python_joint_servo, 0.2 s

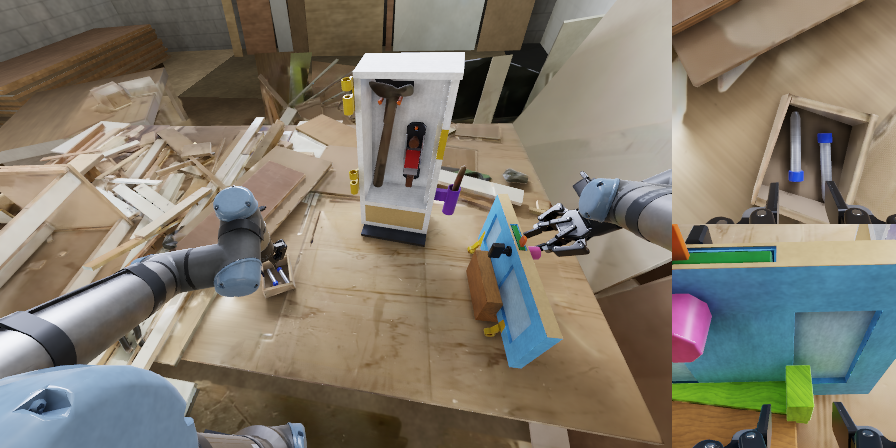R joints -99 -112 -98 -70 134 -105, 564 -343 147, -2 71 -71, 100 2 0, 45. L joints -72 -87 -131 -41 95 -25, 447 333 99, 15 14 -98, 67 -74 0, 35. Camera 73 6 734, 65 19 -74, 17 -98 -10
right.servo_j([-1.733, -1.962, -1.714, -1.218, 2.342, -1.832])
right.gripper.move(0.045)
left.servo_j([-1.262, -1.520, -2.291, -0.715, 1.657, -0.428])
left.gripper.move(0.035)

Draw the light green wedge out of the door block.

right.servo_j([-1.684, -1.986, -1.785, -1.079, 2.350, -1.765])
left.servo_j([-1.262, -1.519, -2.291, -0.716, 1.657, -0.428])
left.gripper.move(0.036)
